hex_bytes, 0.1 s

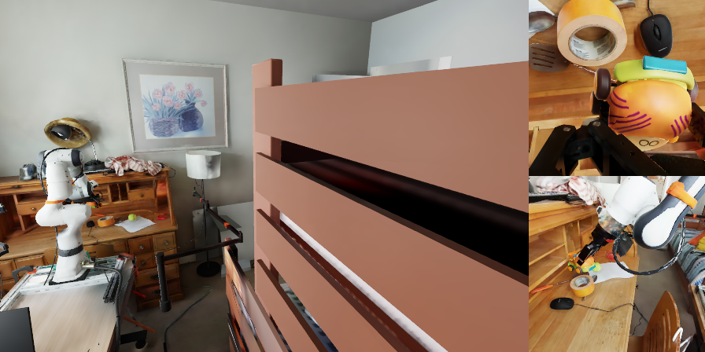R -1364 792 1986, -20 83 53, -96 -5 -28, 72. Camera 1016, 0 28 96, 100 0 0

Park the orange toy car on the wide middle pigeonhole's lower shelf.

7F087D83B7D27CD78BA35
